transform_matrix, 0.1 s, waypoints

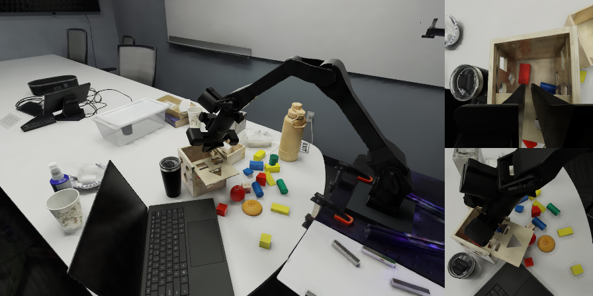R 545 85 162, 48 8 -87, -34 -90 -27, 9. Camera 58 607 618, 52 -67 -53, -78 -63 2
matrix: 0.804 -0.344 0.485 0.545 -0.432 -0.898 0.079 0.085 0.408 -0.273 -0.871 0.162; gripper: 0.009

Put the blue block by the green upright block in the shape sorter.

matrix: 0.736 -0.494 0.462 0.534 -0.597 -0.796 0.100 0.064 0.319 -0.349 -0.881 0.178; gripper: 0.041
